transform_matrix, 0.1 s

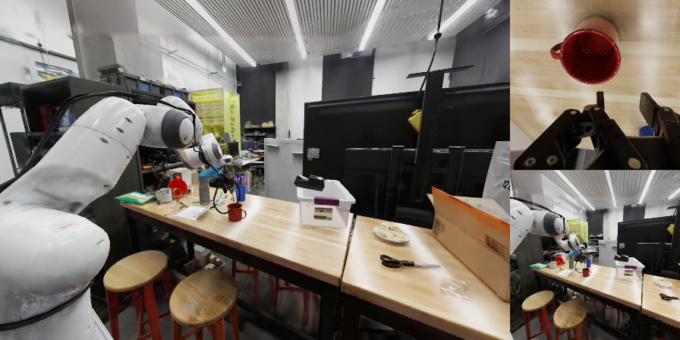R 752 243 154, 31 -14 -94, 2 99 -14, 45. Camera -35 -440 481, 83 53 -19, 54 -84 -1
matrix: -0.951 0.019 0.309 0.752 -0.026 0.990 -0.141 0.243 -0.308 -0.142 -0.941 0.154; gripper: 0.045

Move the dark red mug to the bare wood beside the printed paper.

matrix: -0.963 0.003 0.269 0.734 -0.034 0.990 -0.135 0.241 -0.267 -0.139 -0.954 0.152; gripper: 0.044
